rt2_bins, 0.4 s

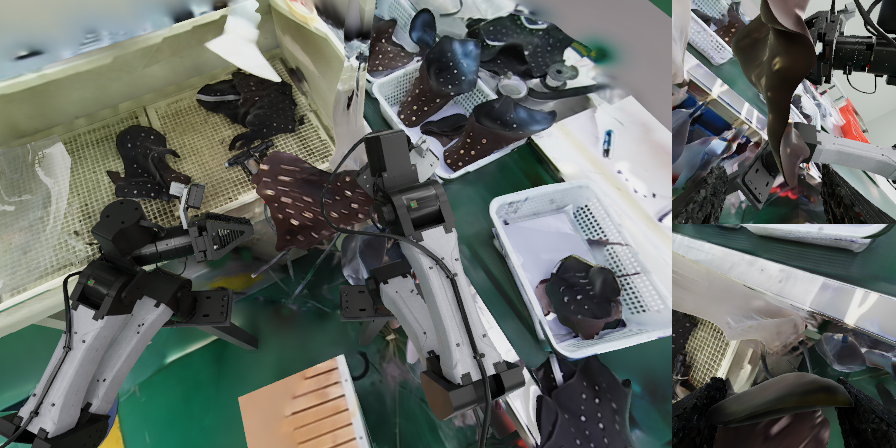R 191 -219 286, 65 -7 -76, -58 -69 -44, 67. L 95 47 294, 28 -95 -16, -59 -30 75, 56. Camera -174 -110 880, 42 -1 -91, -4 -100 0

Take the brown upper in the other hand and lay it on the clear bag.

0 128 128 128 128 128 127 181 128 128 128 128 128 128 102
